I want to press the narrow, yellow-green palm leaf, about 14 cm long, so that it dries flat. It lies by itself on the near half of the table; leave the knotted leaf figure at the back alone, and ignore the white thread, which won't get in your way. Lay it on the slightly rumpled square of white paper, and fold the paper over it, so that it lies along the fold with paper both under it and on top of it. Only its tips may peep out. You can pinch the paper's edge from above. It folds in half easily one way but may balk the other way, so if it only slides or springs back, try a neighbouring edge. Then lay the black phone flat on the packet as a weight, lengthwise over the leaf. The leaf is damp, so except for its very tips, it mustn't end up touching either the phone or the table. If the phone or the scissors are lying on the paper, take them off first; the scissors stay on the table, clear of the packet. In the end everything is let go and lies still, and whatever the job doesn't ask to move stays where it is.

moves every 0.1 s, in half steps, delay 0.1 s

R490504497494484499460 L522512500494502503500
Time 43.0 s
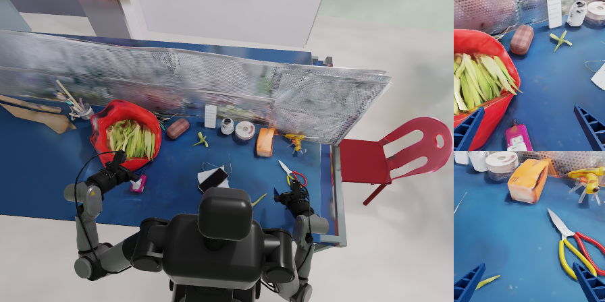C562 R580798359484560578598502519101e576780249 L399766375535558573589502455101e381757271

R482508495487470495460 L545524501487504507500
R475514491475444487460 L590544500477510513500e466438521
R462520487468422483473e652412568 L621558502468514517500e453410550
R461520488470416475485e648394589 L634574494464518522500
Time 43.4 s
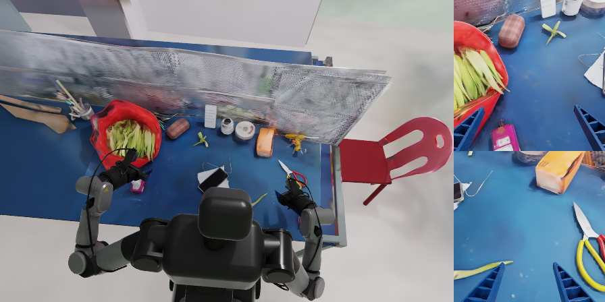C562 R572800356461572557584502554046e590773258 L415774376534571562587501451101e377748278

R462524482471416469495 L634568498466518523500
R458522485475414466500 L634566498466518523500
R458518489482414466500e546424632 L631562501468518526500e538458685
R457518491488414462500e530420624 L634566503467518528500e584524702
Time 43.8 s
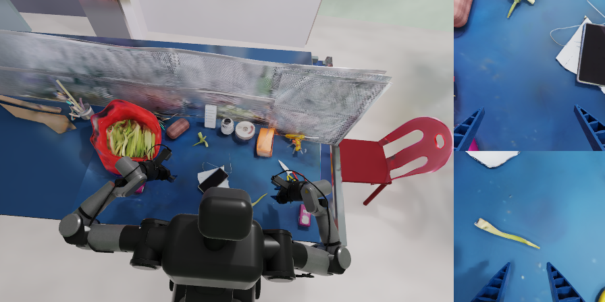C562 R563806352457589516536501593042e608756279 L439788375528588540582499443101e377735304

R461520488493414458500 L655568507464520531500e630554713
R460520490502414458500 L671570506464524533500e665526711
R463518492508414459500 L673568505465526536500e690488688
R463526489510420464500e475454586 L648568506471522534500e690476638
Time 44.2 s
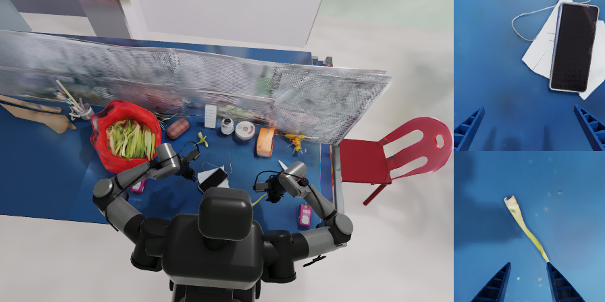C562 R555811349482598496476500597042e608745301 L468802375514598513575498434101e400739334

R463532492512426468500e468470574 L621568507476516528500
R463544492510452481500 L579568505484508517500
R463554489506474492500 L556564500494504508500
R476546490502488496500 L529546501497502505500e545494510
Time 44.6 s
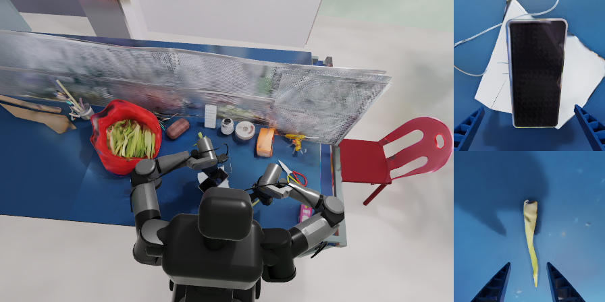C562 R549820349499600500443499582042e604741312 L486816376501600501571500429101e427739350

R483532489499494497500e491492518 L519530499e529480509
R493514496e497482514 L503510506
L502504501
hold
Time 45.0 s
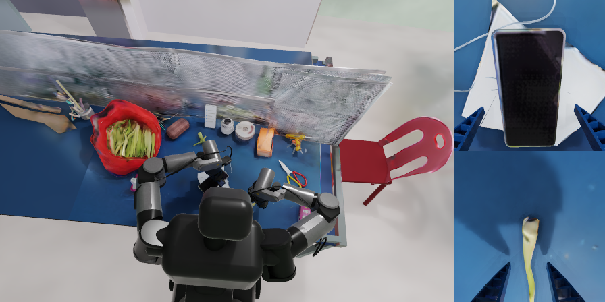C562 R546824347500600500441500581042e602742315 L488820376500600500570500429101e432738351

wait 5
R502504501500498500500
R505508503
R504506502
R504506500499498502500e504470509
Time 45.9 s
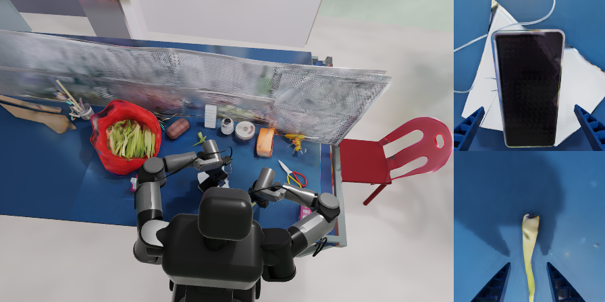C562 R547824347500600500440500580042e602741315 L489820376500600500570500429101e432738351

R504508502e502464513
R508504506501498498500
R501506503
R498508499
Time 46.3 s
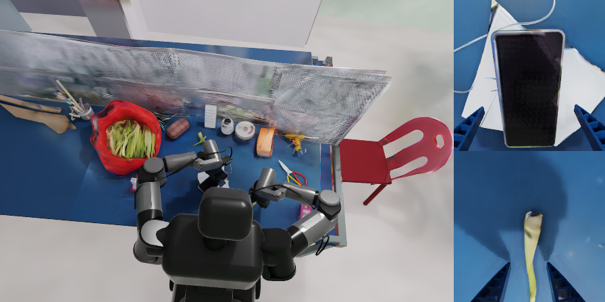C562 R548826348500600500440500580042e602737316 L489820376500600500570500429101e432738351

R497510501e497484510
R496512498e496480512
R501508503
R499508502
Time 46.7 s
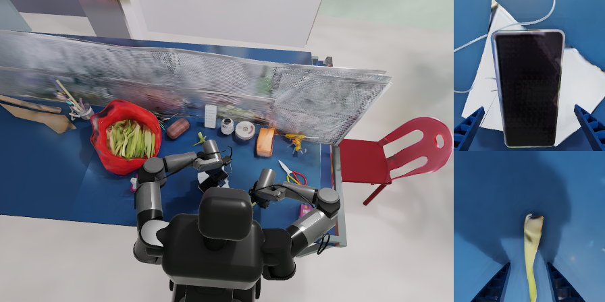C562 R548828347500600499439500579041e602736317 L489820376500600500570500429101e432738351

R500500500
R500500500
hold
hold
R498500499500500500460
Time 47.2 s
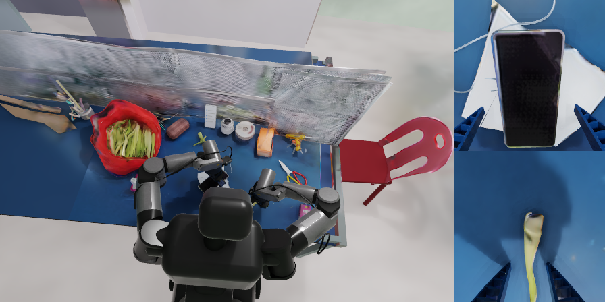C562 R548828348500600500439500580041e602735317 L489820376500600500570500429101e432738351

R498498499500500500460
R498498499500500500474
R498500499500500500493
R498500499500500500493
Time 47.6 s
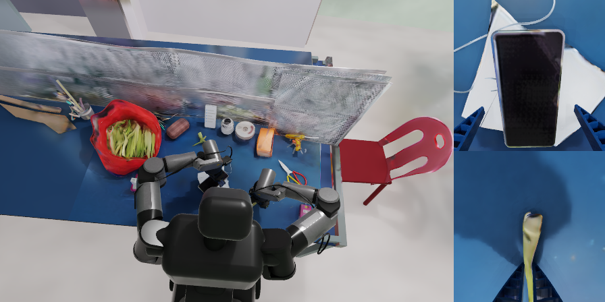C562 R548827348500600500440500580009e602735317 L489820376500600500570500429101e432738351

R498500499500500500493
L499516497
L498530495500504500500
L494532495
L495526497e505486503
L498516499e508476506
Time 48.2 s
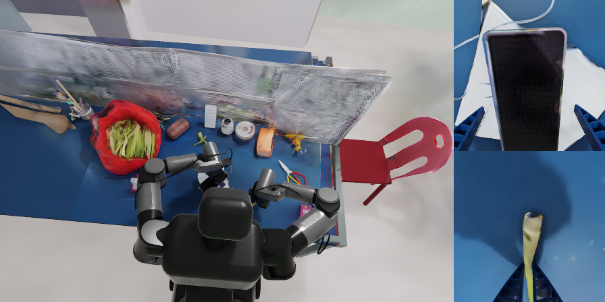C562 R548827348500600500440500580008e602735317 L489825375501600500568499427101e432739351

L494504503
L495500504500498500460
L496500503500498500460
L497500501500498500460e503482504
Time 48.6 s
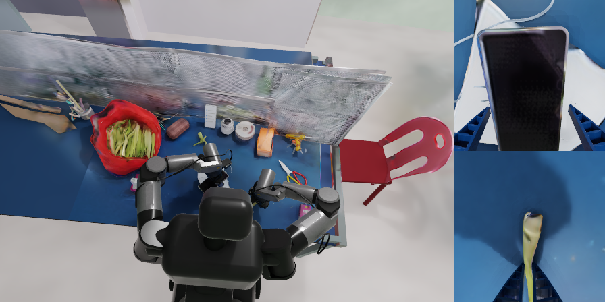C562 R548827348500600500440500580008e602735317 L488826375500600500569500427076e433736351

L500500500500500500460e504482505
L497498501499500502460
L500498500500500500460
hold
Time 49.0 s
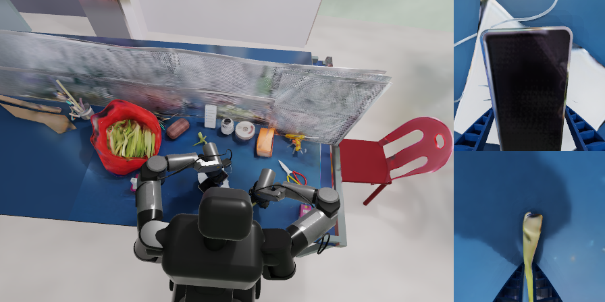C562 R548827348500600500440500580008e602735317 L488826375500600500569500428076e433735352

hold
hold
hold
hold
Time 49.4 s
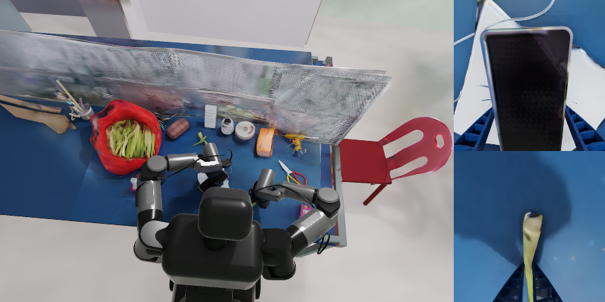C562 R548827348500600500440500580008e602735317 L488826375500600500569500427076e433734352

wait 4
R502482501 L500482500
R502466501 L500462500
R490444511 L485438503
R478430516502502501493 L466426505
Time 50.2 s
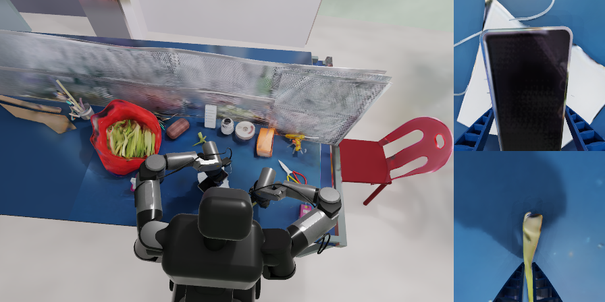C562 R548822347500600499440501580008e600733320 L487819375500600499569500428076e429730351

R437452542502510501493e454474553 L412452513e425448488
R405482561502518501493e419494582 L371484514e399460474
R384498570503518499493 L341504514
R383502567503520499493 L347506508
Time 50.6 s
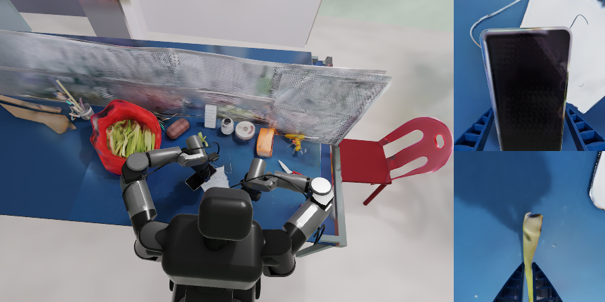C562 R531816357500600500449500586008e588731330 L464813378500600501568500427076e413722347

R380504566500520500493 L347506508
R381504567500520500493e376498552 L344506509
R381502568502520501493e369488542 L361508506
R384502570503520499493 L376506507
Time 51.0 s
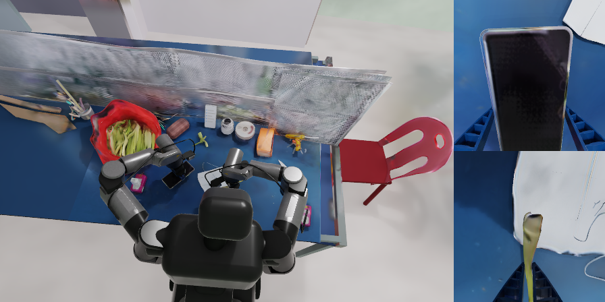C562 R507817370500600499462501593008e563734340 L434813381500600500568500427076e397720337

R395502562502518501493 L417504504
R405502552500516500493 L445504501
R435500538500512500493 L480504499
R457500522500508500493e436486493 L491502500
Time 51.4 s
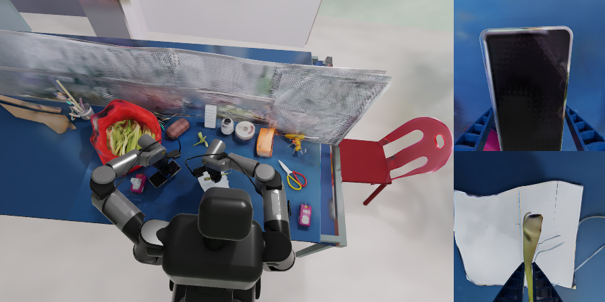C562 R488818380500600500472500596008e541733343 L422814381500600500569500428076e391719332

R484500514e471484499
R498498512
R502498505
hold
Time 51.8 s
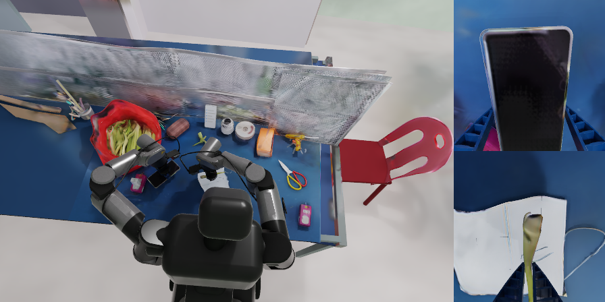C562 R487818382500600500474501597008e535733342 L422814381500600500569500428076e391719332

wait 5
R502522501502498501493
R504544502502496501493
R506546497
R502536496
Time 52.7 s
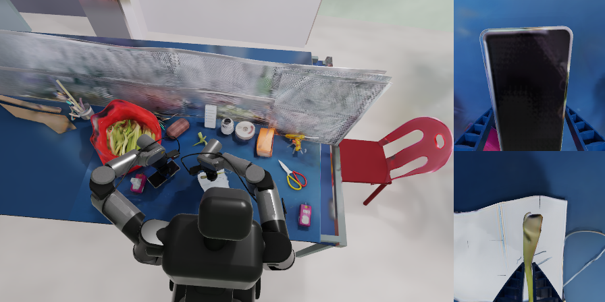C562 R487824382500600501473499596008e534735341 L422814381500600500569500428076e391719332

R501520498498500499519
R501510498498500499519
R499502497500500500515
R500502496e499490502
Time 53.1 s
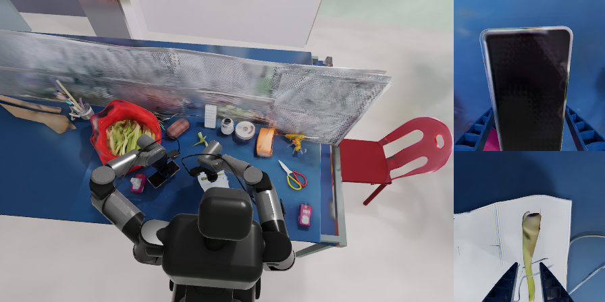C562 R487826383500600501473499596026e533736341 L422814381500600500569500428076e391719332

Re497490501
R505498503
hold
hold
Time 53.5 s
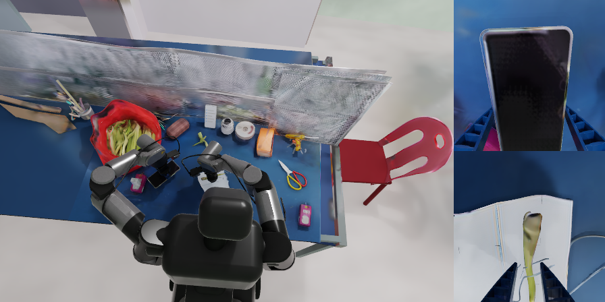C562 R487826382500600501472499596026e533735341 L422814381500600500569500428076e391719332

hold
hold
hold
hold
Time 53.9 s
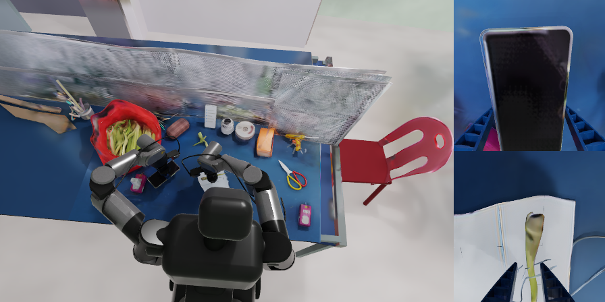C562 R487826382500600500473500596026e534735341 L422814381500600500569500428076e391719332

hold
R499480502
R500458500
R513456457500500500510
R527466415500500500510
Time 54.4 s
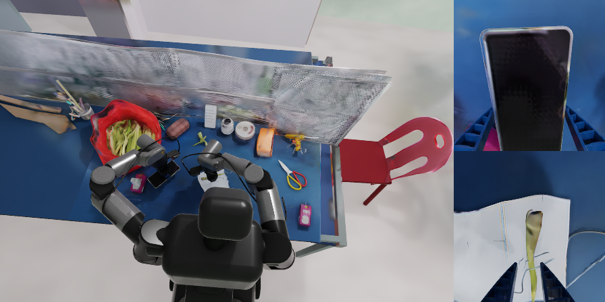C562 R488820379500600501474499597031e539731342 L422814381500600500569500428076e391719332

R538490389498496499506
R540504385
R530510412
R521508443
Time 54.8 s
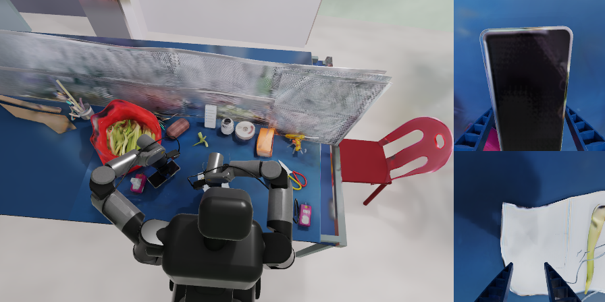C562 R494819358500600500473500596036e552726344 L422814381500600500569500428076e391719332

R509504475e509488500
R503502490e502490501
hold
hold
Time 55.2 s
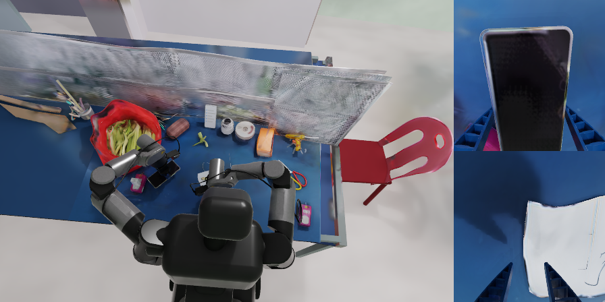C562 R495820355500600500473500596036e554726344 L422814381500600500569500428076e391719332

hold
R502518501
R502536501500498500500
R501538498
R501528498
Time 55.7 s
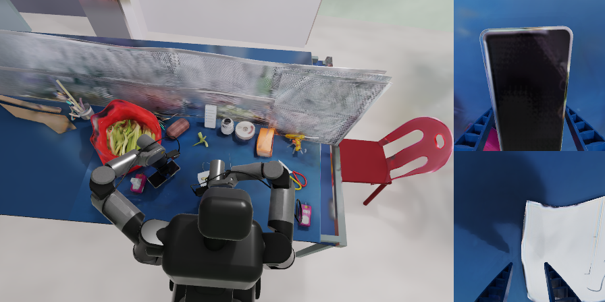C562 R496825355500600500472500596036e554727344 L422814381500600500569500428076e391719332

R500516500500500500464
R499508497500500500464
R498504499500500500478
R498502499500498500493
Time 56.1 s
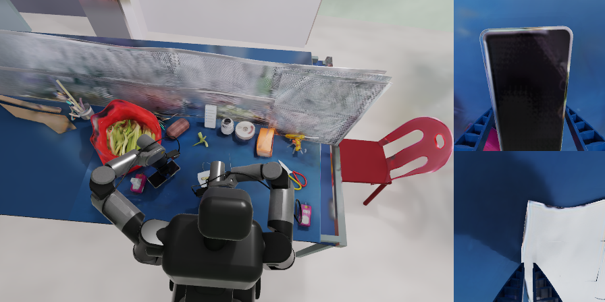C562 R496826355500600500472500596008e553729343 L422814381500600500569500428076e391719332

R498502499500498500493
R498502499500500500493
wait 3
R501482498
R500464496
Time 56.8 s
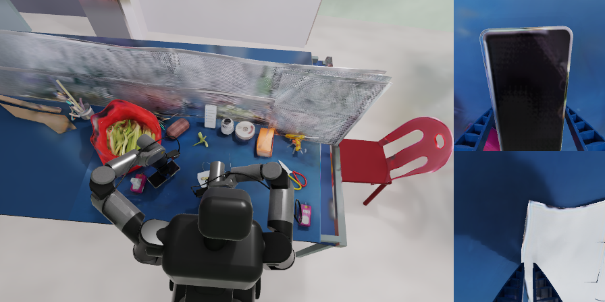C562 R496826355500600500472500596008e553727344 L422814381500600500569500428076e391719332

R496430512
R492408528504500502493
R484408557509500505493
R480420573512500504493
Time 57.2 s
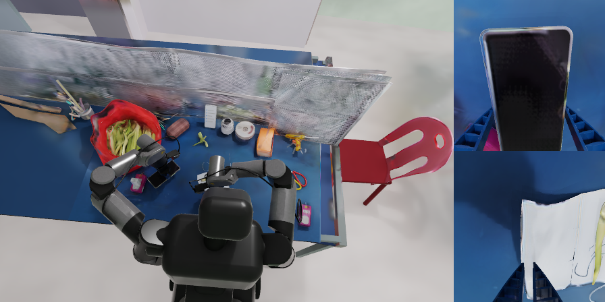C562 R494811359499600501471498596008e553721344 L422814381500600500569500428076e391719332

R476444589512502502493
R470462595512500504493
R470492595510500503493
R469512597510502503493e442514499
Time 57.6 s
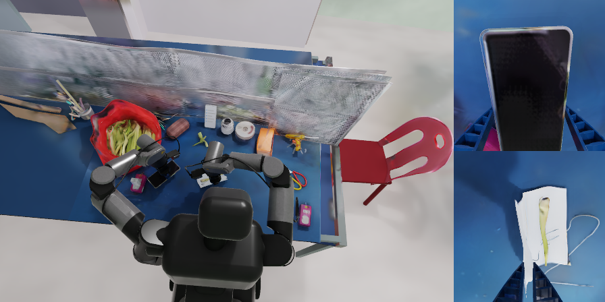C562 R489803379497599510471490595008e547719344 L422814381500600500569500428076e391719332

R471540586510502503493e441532496
R479556579512502502493
R486570553508502502493
R490574536505502503493
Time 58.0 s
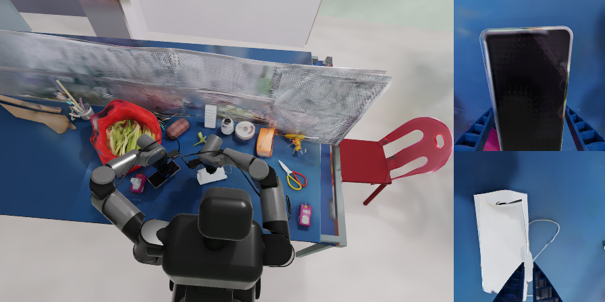C562 R484813395495598517471482594008e537726343 L422814381500600500569500428076e391719332

R496556516504502502493
R500538504504502500493
R500516500
R499506497
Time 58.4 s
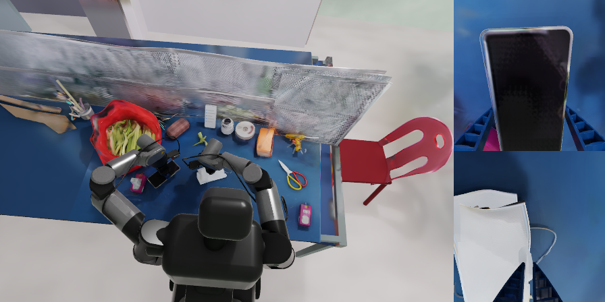C562 R484822397494598521473479594008e534732342 L422814381500600500569500428076e391719332

hold
hold
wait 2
R498500499499500502519
R500500500499500502519
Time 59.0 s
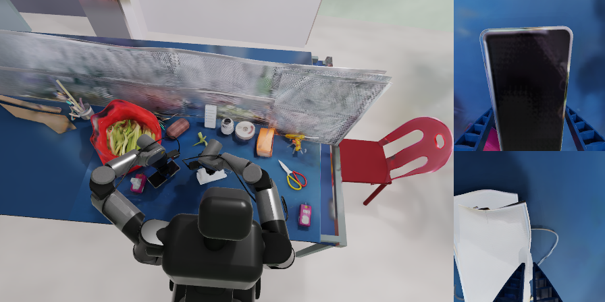C562 R483822397494598520472479594012e534732342 L422814381500600500569500428076e391719332

R500498500500500500515
hold
R500478500
R501460498
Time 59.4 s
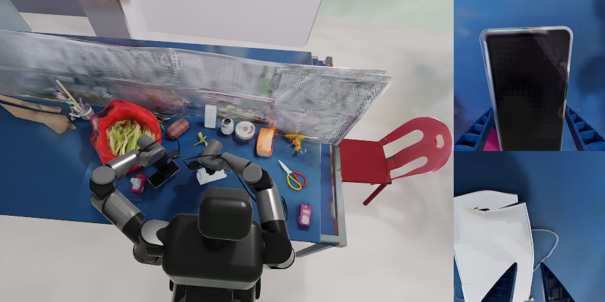C562 R483821397494598520472479594026e536730342 L422814381500600500569500428076e392719333

R523440490 L527500501500506500490
R546432477 L553500503500512500490
R588448458 L603498511500524500490
R615468441 L637498515500530500490
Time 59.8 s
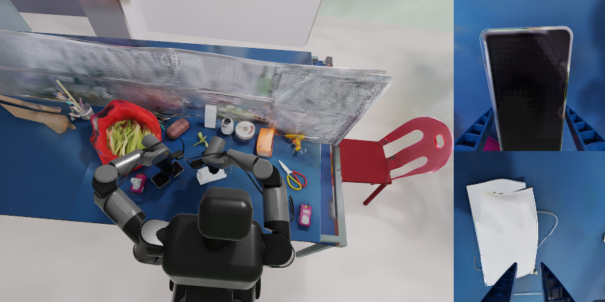C562 R492809392494598520473479594026e550723343 L431814382499600499563500422076e397721337

R630480433e652478478 L658498517501534498490
R629480430e644488463 L654496517503534499490
R626482428 L652496516503536499490
R628480429 L652496516502536501490
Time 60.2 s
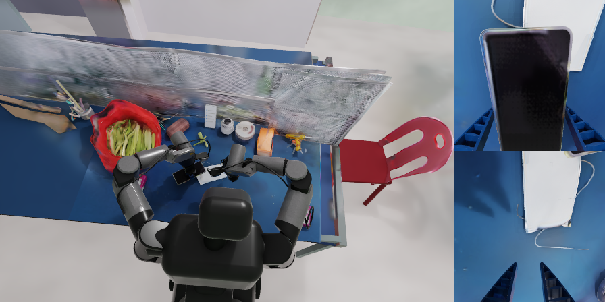C562 R518805378494598521472479594026e578716336 L463815384500600499542499409076e416725348

R628480429 L628506515502526501490
R628482429 L604514512503518499490
R615484436e599490403 L561518509500508500490
R602486443e581494402 L535514507
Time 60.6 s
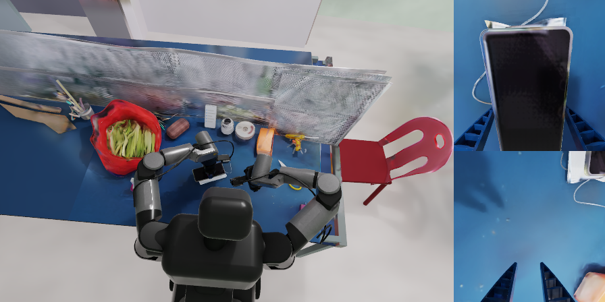C562 R543801365494598521472479593026e599711321 L485817386500600499528499404076e433728352

R571492460 L511506506e520490501
R545494474 L504502502e508482502
R517496489 L497496505
R505498496 L498496504
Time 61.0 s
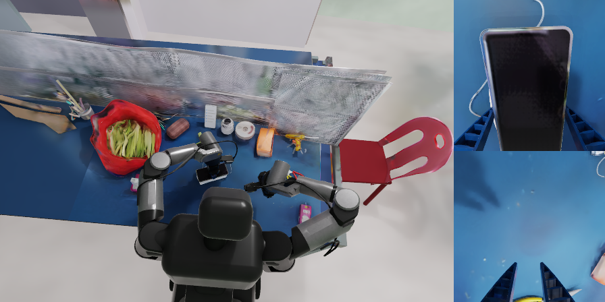C562 R554800359494598520472479594027e607710309 L486818386500600499529499404076e437728353

R498500499
hold
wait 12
L500516500
L500532500
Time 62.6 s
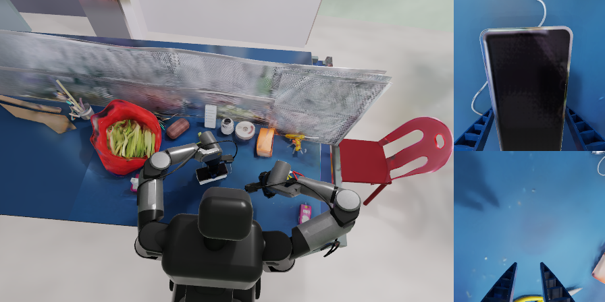C562 R553800359494598520472479594027e608710309 L486819387500600500529500404076e438728353

L499532497
L499524497
L500512500
L498506499
